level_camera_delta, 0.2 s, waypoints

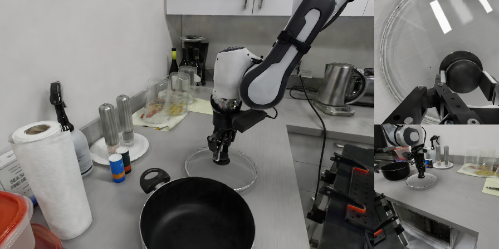R 120 418 575, 0 100 -3, -71 -2 -70, 46. Camera 486, 1 47 88, 100 -1 0

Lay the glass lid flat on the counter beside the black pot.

R500510503504500501460
